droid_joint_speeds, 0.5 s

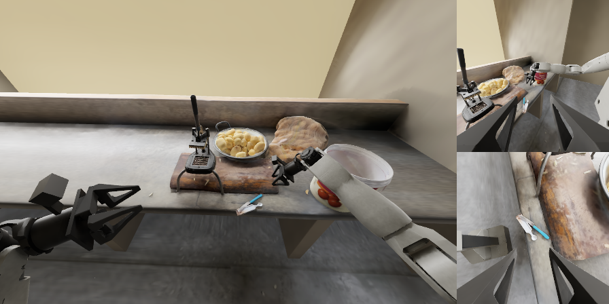R joints -40 -41 40 82 -4 -35 73, 658 -179 233, 9 59 -81, 96 -25 -7, 55. L joints -24 31 40 -140 50 36 58, 344 262 530, 50 -87 0, -87 -50 0, 57. Torso joints -65. Base. Camera 155 62 810, 79 -1 -62, 0 -100 1

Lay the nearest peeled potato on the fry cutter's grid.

[0.00, 0.00, 0.00, 0.00, 0.00, 0.00, 0.00, 0.38, 0.00, 0.00, 0.00, 0.00, 0.00, 0.00, 0.00, 0.36, 0.000, 0.046, 0.017, 0.000]
